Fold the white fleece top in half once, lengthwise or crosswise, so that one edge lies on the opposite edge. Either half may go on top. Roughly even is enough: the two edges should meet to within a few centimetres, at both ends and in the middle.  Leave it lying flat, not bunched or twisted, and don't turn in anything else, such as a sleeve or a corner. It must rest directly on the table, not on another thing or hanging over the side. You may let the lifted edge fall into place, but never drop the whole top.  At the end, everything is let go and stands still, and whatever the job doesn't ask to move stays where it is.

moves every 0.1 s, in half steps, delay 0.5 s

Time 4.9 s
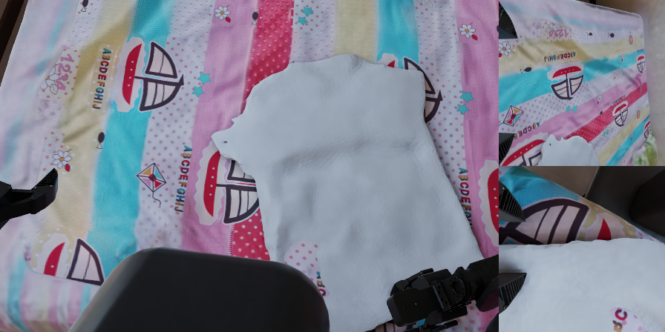C566 R573771290474596492467499595051e602677219 L417702341528556578594501466095e410693219

R501504496500500500491
R501504496500500500491
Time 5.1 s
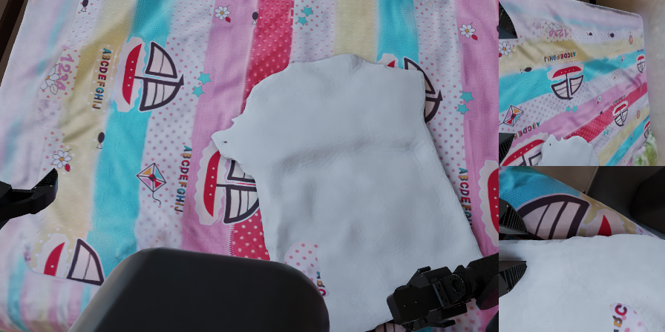C566 R573771292473596493467498595023e602677219 L417702341528556578594501466095e410693219

R501502496
R501502496
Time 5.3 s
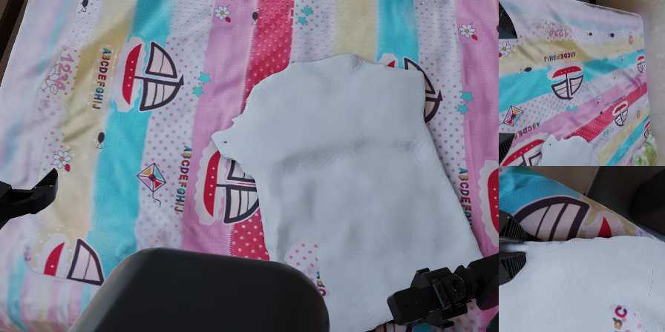C566 R573771291473596492467499594010e602677219 L417702341528556578594501466095e410693219

hold
hold
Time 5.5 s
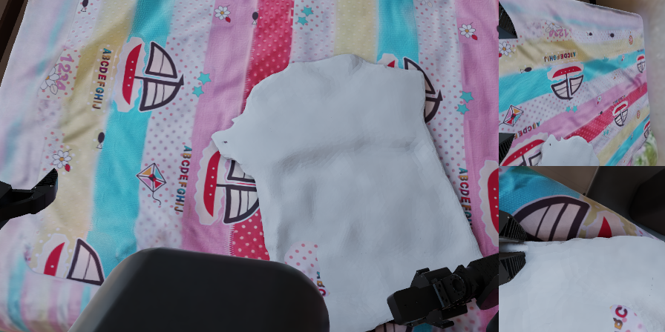C566 R573771291473596492467499595010e602678219 L417702341528556578594501466095e410693219

R501466498505500503491
R501432498510500507491
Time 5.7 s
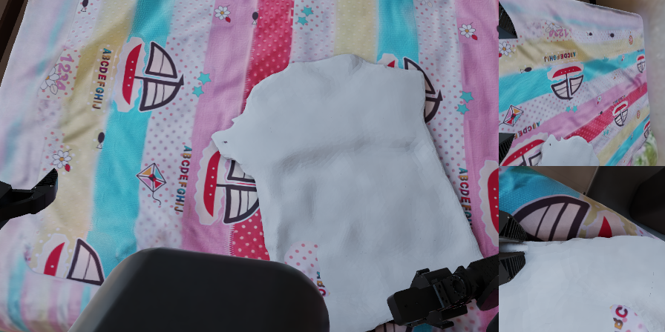C566 R573771291473596492468499595009e602677219 L417702341528556578594501466095e410693219

R500410508517500510492
R499404513519502509492
R498390515522502510492
R498380521524502512492
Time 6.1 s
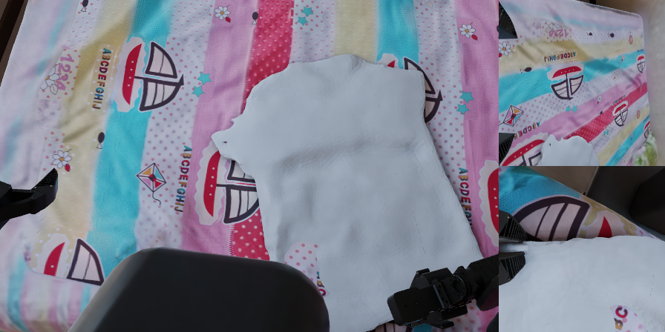C566 R573770290473596492467498595009e603677218 L417702341528556578594501466095e410693219

R497376532524502512492
R495378539522504512492
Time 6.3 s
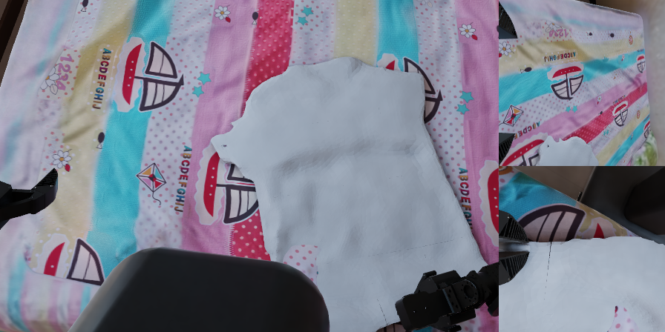C566 R574763289470595496468494594009e605673214 L417702341528556578594501466095e410693219

R490382551522504510492
R488386560521506508492
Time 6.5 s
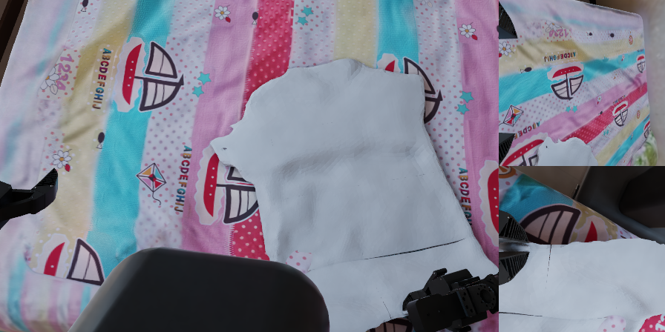C566 R573753290466594502469487594009e607668209 L417702341528556578594501466095e410693219

R483396578521506508492
R480406591521506508492
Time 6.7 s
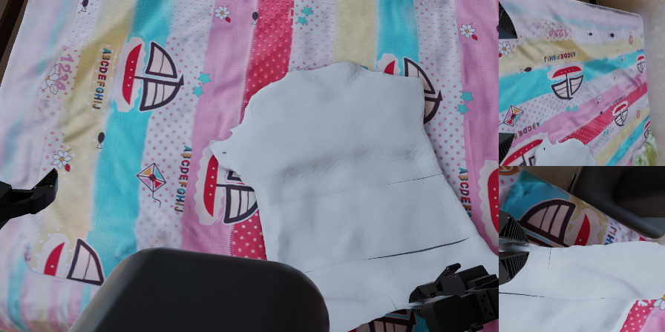C566 R573741292462592509471479593009e608665205 L417702341528556578594501466095e410693219

R483428584516504506492
R482448574513502502492
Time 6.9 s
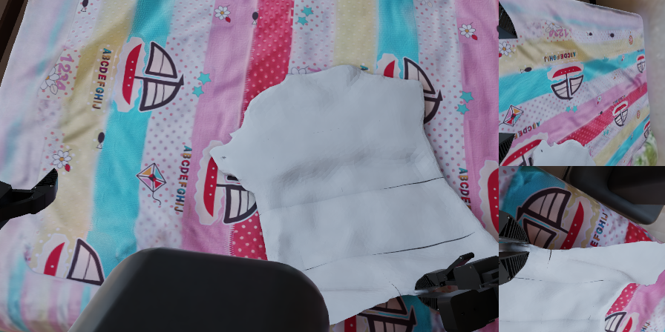C566 R572729295458590516473471592009e607663203 L417702341528556578594501466095e410693219

R483456570511502503492
R488466551507502504492
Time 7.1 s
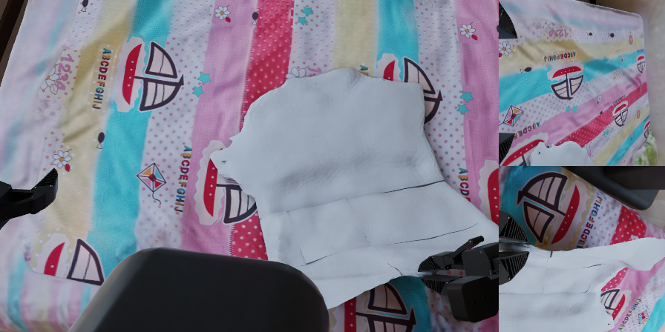C566 R571719301456587522477465591009e608664204 L417702341528556578594501466095e410693219

R488470553507504504492
R483470565509504504492
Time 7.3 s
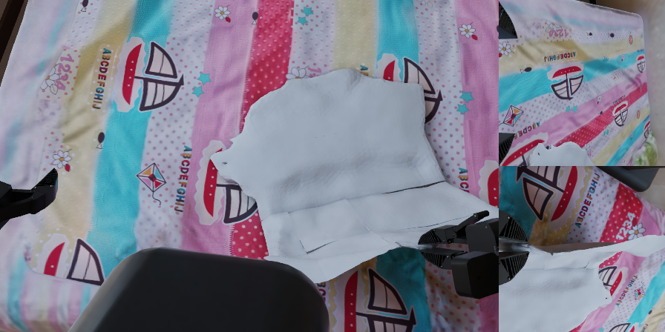C566 R570711310454584528480459589009e609664208 L417702341528556578594501466095e410693219

R481468572509502502492
R486474552507502502492
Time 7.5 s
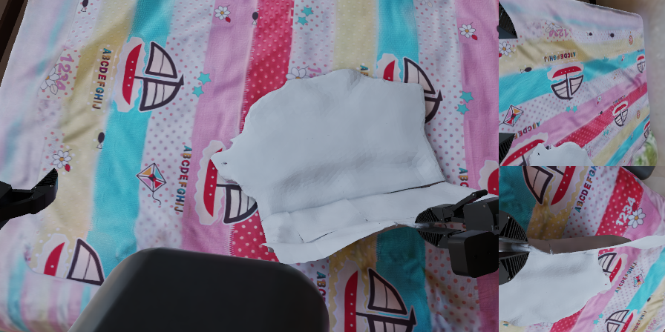C566 R568707317454583531481456588009e611664213 L417702341528556578594501466095e410693219

R486478554505502503492
R484482567504504501492
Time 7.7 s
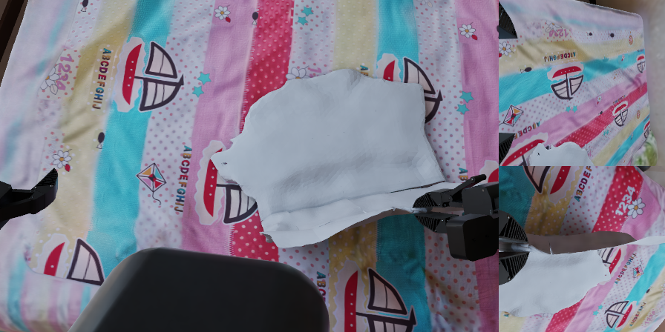C566 R567704322453582533482454587009e613664218 L417702341528556578594501466095e410693219

R482480576506504500492
R487482556
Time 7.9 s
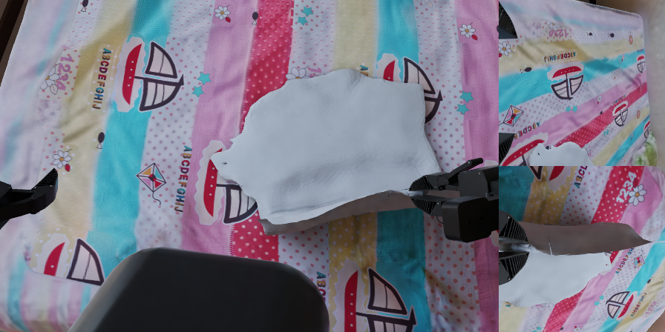C566 R566702328453581536484452586009e614663222 L417702341528556578594501466095e410693219

R487486556
R484492567502504501492
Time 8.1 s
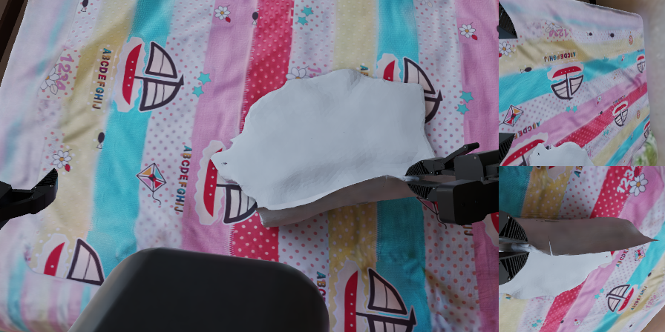C566 R564701333453580537484451586009e615663228 L417702341528556578594501466095e410693219

R482492576
R487492556
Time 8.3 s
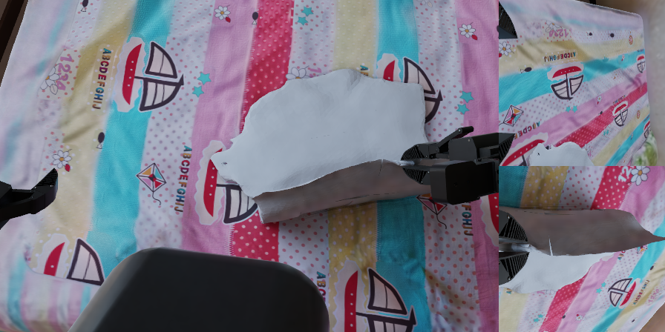C566 R563700340453580538486450586009e615663233 L417702341528556578594501466095e410693219

R487498556504502501492
R485506565
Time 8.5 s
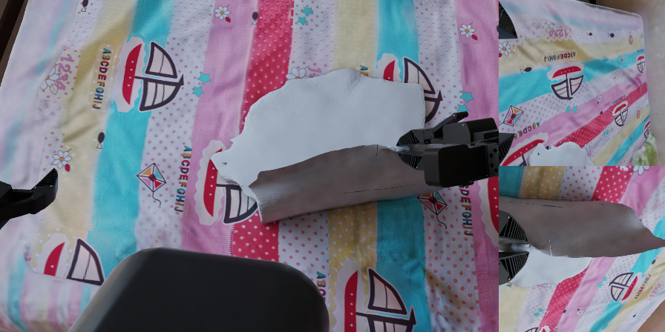C566 R562699345454579539486450585009e614665239 L417702341528556578594501466095e410693219

R483510571502504499492
R488504553
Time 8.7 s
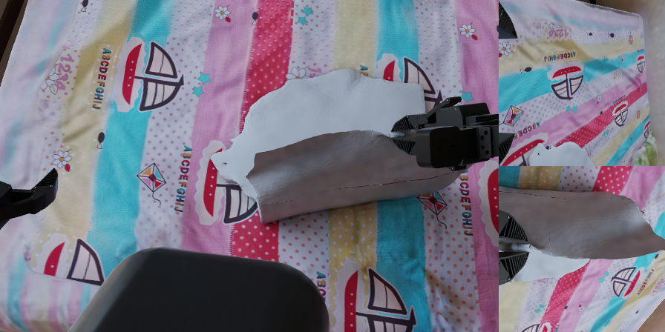C566 R560699352454579540487450586009e612666245 L417702341528556578594501466095e410693219

R490510551
R488520560502504499492
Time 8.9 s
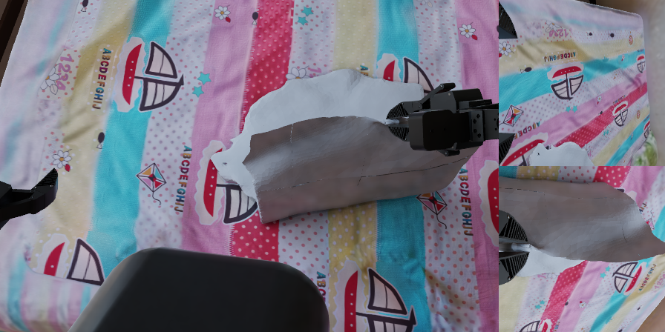C566 R559700357454579540488449585009e609668251 L417702341528556578594501466095e410693219

R488526566
R490518546
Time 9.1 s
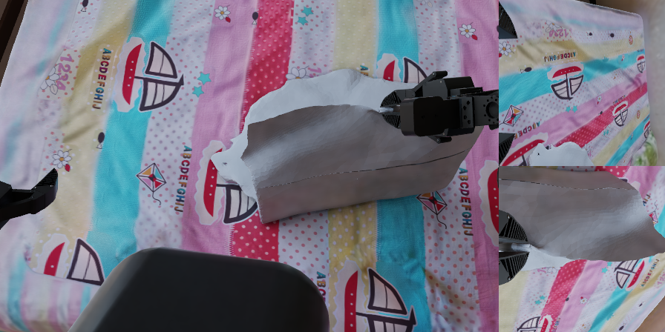C566 R557701364455579541488449585009e606669256 L417702341528556578594501466095e410693219

R492524544502504499492
R490532553
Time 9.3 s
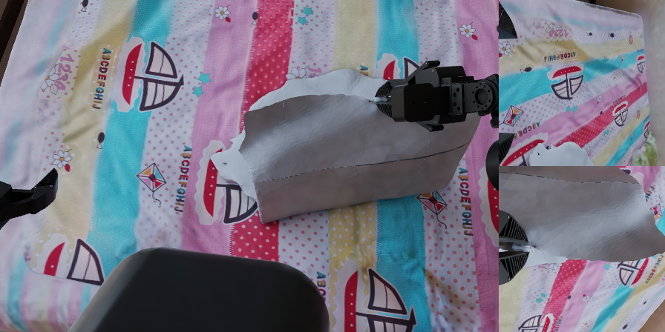C566 R556703369455579542489449585009e603670261 L417702341528556578594501466095e410693219

R489540557502504499492
R494526543
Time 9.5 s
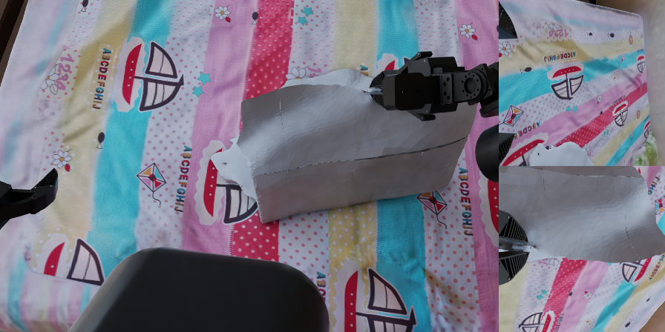C566 R555705375456579542490449585009e600671265 L417702341528556578594501466095e410693219

R494530537
R494542543504504499492
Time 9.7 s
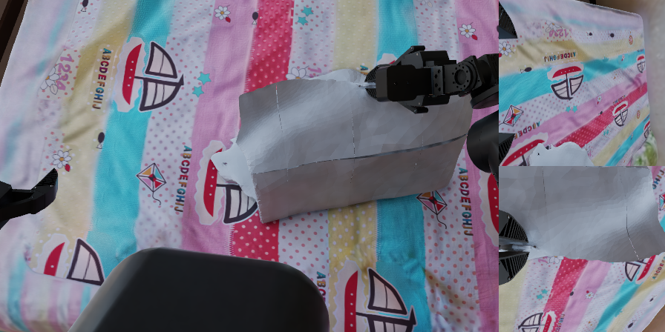C566 R554708380457579543490449585009e597671270 L417702341528556578594501466095e410693219

R494550543504504499492
R496536530
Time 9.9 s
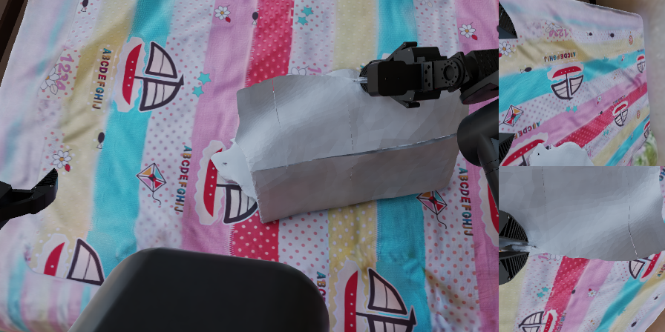C566 R552713385457579544491448585009e594671273 L417702341528556578594501466095e410693219

R500536521499504498492
R499536519
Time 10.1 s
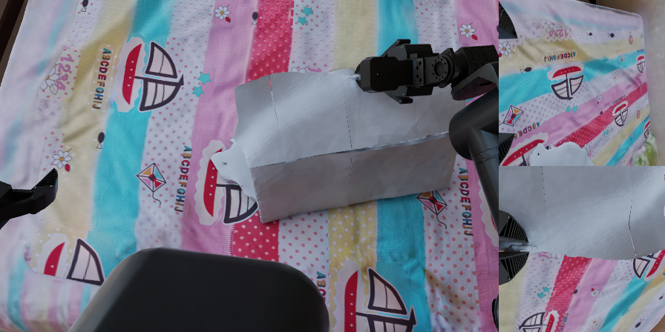C566 R551716389458579544491448585009e590671277 L417702341528556578594501466095e410693219

R500534515
R503530512499502498492
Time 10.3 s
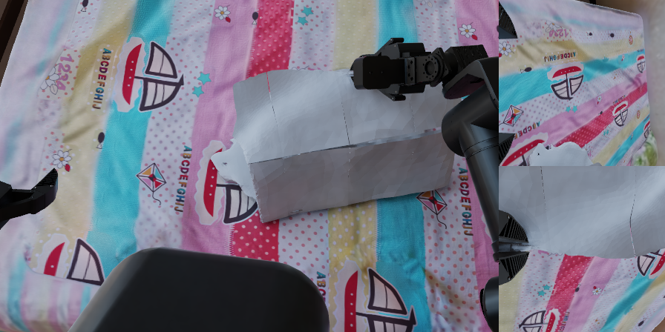C566 R550721393458579546492447584009e587670280 L417702341528556578594501466095e410693219

R503524510
R504520505
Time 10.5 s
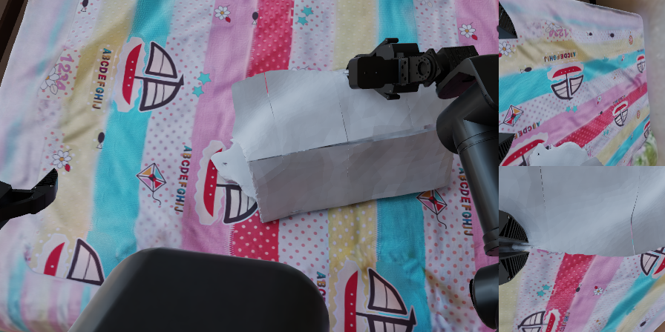C566 R549725396459578546492446584009e584669283 L417702341528556578594501466095e410693219

R504518505
R504516505502502499492
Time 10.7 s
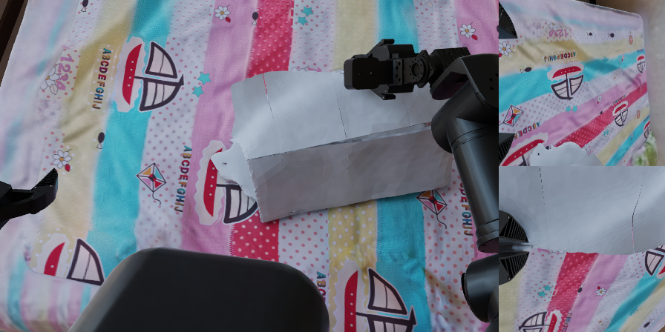C566 R549728398459578547492446584009e582669285 L417702341528556578594501466095e410693219

R504518505
R505520503
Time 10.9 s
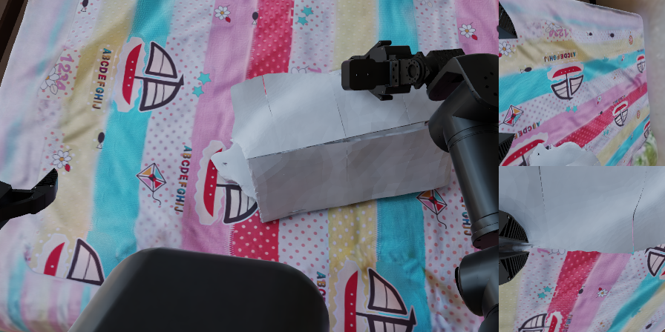C566 R549731399460578547492446584009e580668287 L417702341528556578594501466095e410693219

R507516502
R506508500
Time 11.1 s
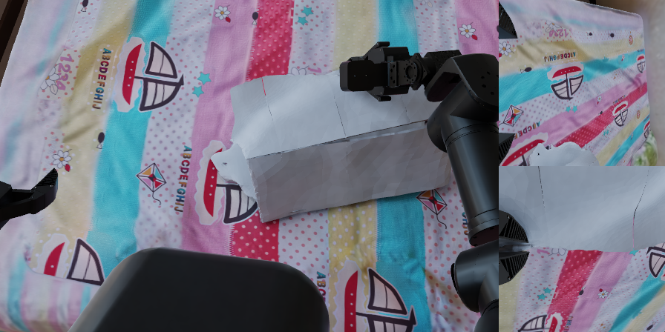C566 R548732400460578547492446584009e579668288 L417702341528556578594501466095e410693219

R506508498
R506506498
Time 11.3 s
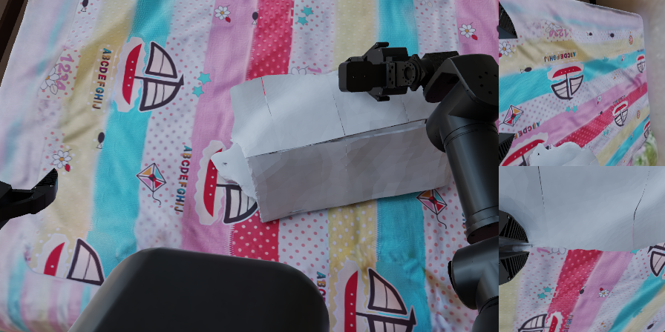C566 R548733401460578548493445583009e578667288 L417702341528556578594501466095e410693219

R506506498
R508506498
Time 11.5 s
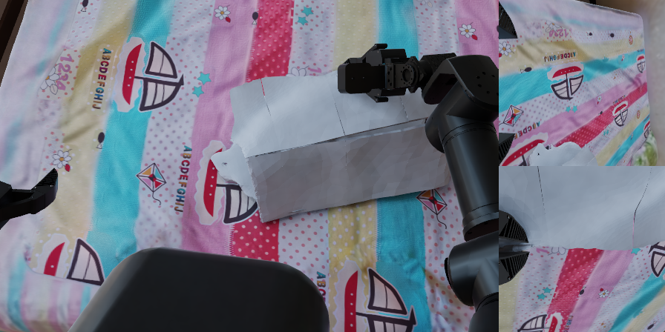C566 R548734401460578548493444583009e577667289 L417702341528556578594501466095e410693219

R508506498
R506506498
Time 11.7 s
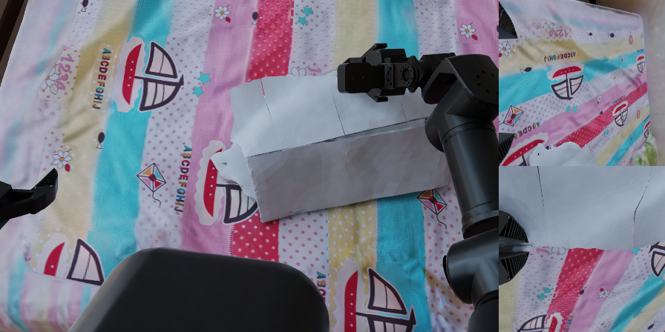C566 R548735402460578548493445583009e577666290 L417702341528556578594501466095e410693219

R506506498
R508506498
R508506498
R506506498
R506506498
R508506498
R508506498498502499527
R506506498498502499527
R504502501499502498521
R498490507502500501508
R497492505
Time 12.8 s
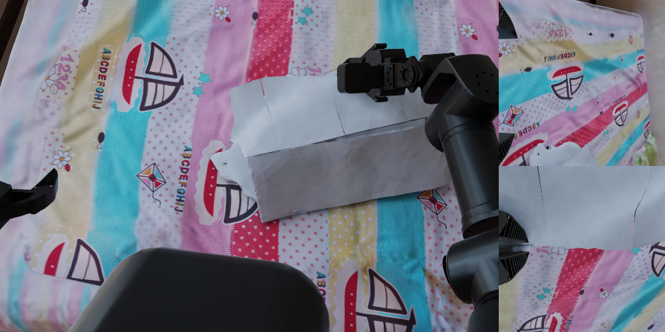C566 R548735402460578548492445583009e576666290 L417702341528556578594501466095e410693219

R501494504
R499496502
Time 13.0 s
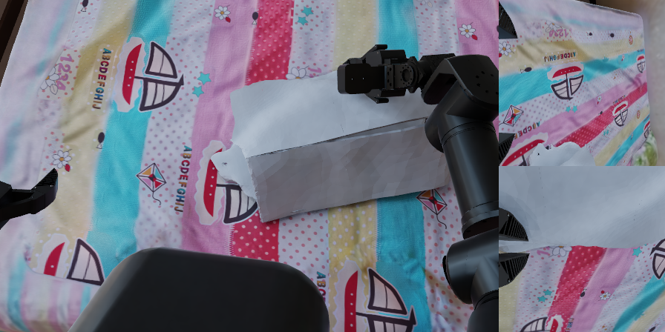C566 R549736401461579547492446584020e576666290 L417702341528556578594501466095e410693219

R499496502
R533468484500500500516
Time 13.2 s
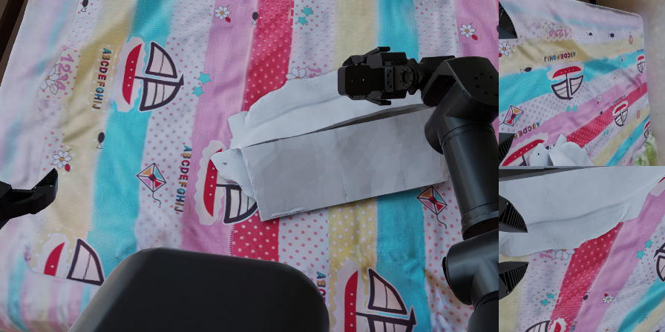C566 R549737400461579547492446584033e577667290 L417702341528556578594501466095e410693219

R569440466500500500516
R588430460502502499527
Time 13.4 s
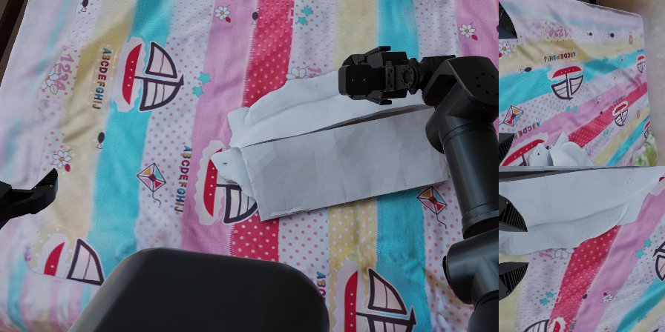C566 R549736401461579547493446584034e577666290 L417702341528556578594501466095e410693219

R579432456502500499520
R579432456502500499527
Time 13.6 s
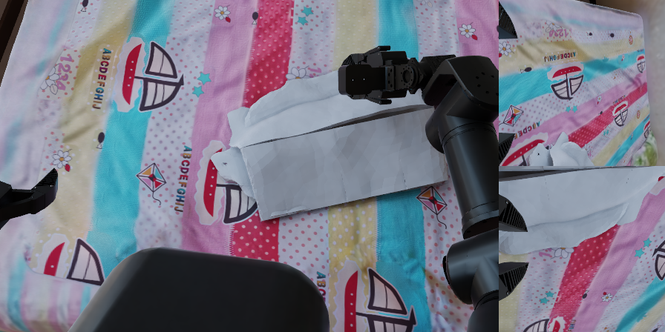C566 R549736401461579548493446584034e577667289 L417702341528556578594501466095e410693219

R583432457502500499520
R547460476502500499513
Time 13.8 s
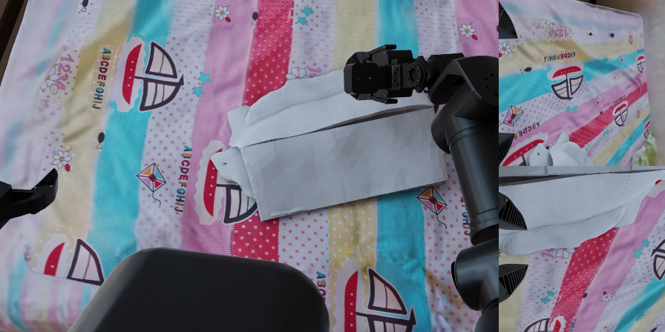C566 R554732398461579547493446584041e581667286 L417702341528556578594501466095e410693219

R513490494500500500505
R493504498
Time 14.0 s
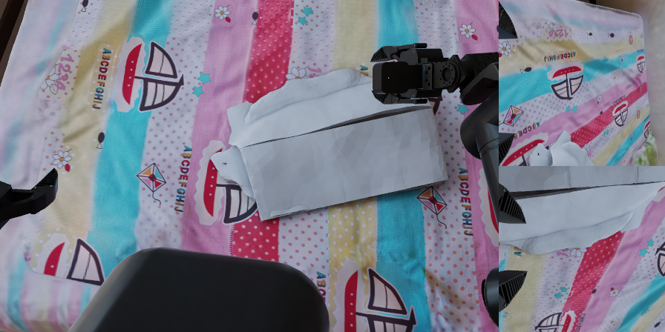C566 R563725394461579547493446584056e590668280 L417702341528556578594501466095e410693219

hold
hold
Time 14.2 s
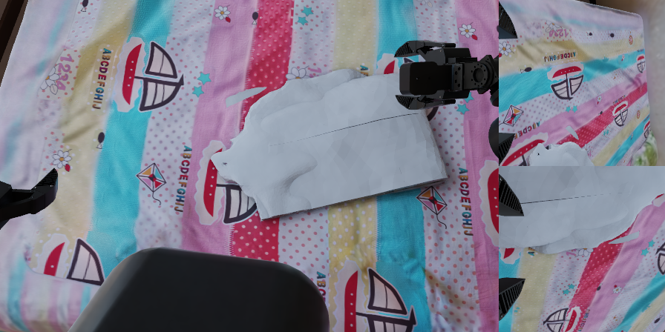C566 R571718389461579548493446584071e596667275 L417702341528556578594501466095e410693219

hold
hold
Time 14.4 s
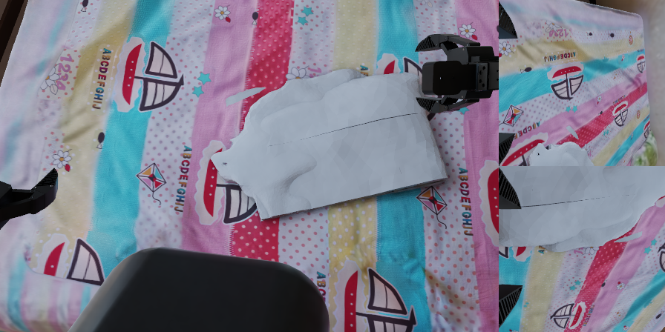C566 R576714388461578549494445583079e599666273 L417702341528556578594501466095e410693219

hold
hold
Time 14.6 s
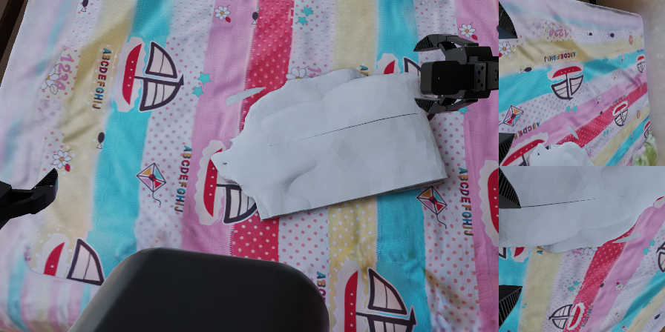C566 R575714388461578548494445583080e599666273 L417702341528556578594501466095e410693219

hold
hold
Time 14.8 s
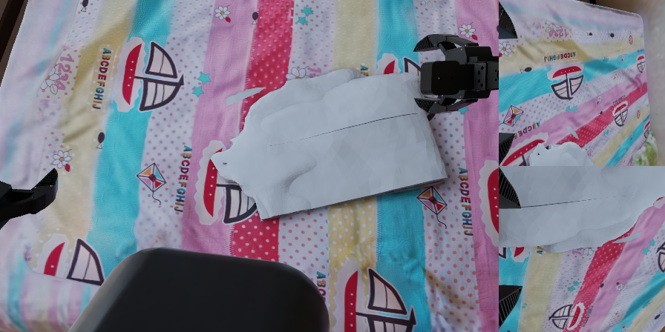C566 R575714388461578548493445584080e599666273 L417702341528556578594501466095e410693219

hold
hold
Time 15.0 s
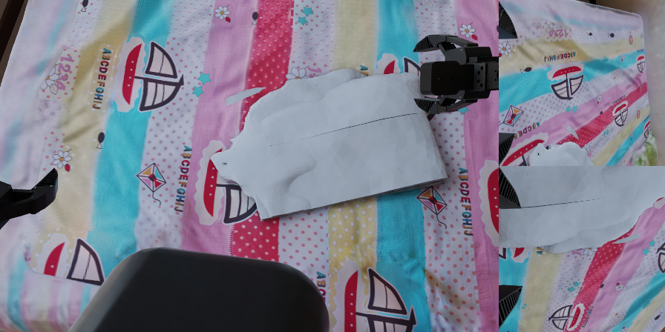C566 R575714388461579548493446584080e599666273 L417702341528556578594501466095e410693219

hold
hold
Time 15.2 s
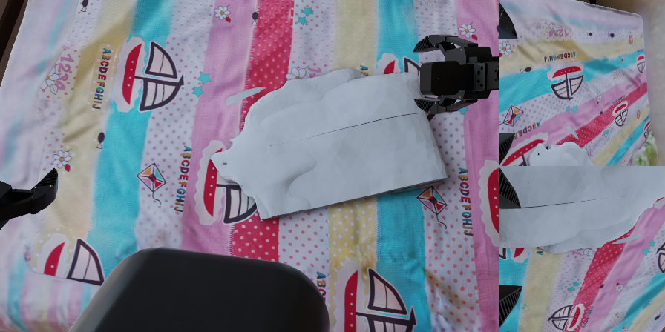C566 R575714388461579548493446584080e599666273 L417702341528556578594501466095e410693219

hold
hold
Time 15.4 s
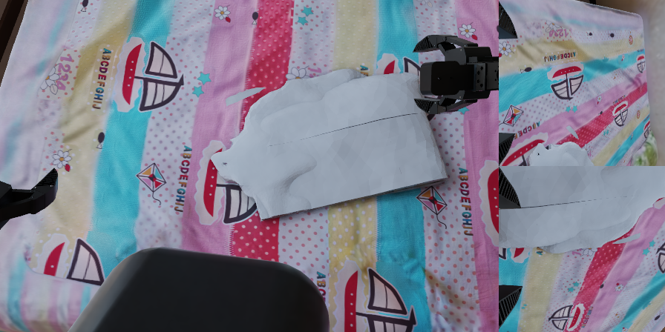C566 R575714388461579548493446584080e599666273 L417702341528556578594501466095e410693219

done
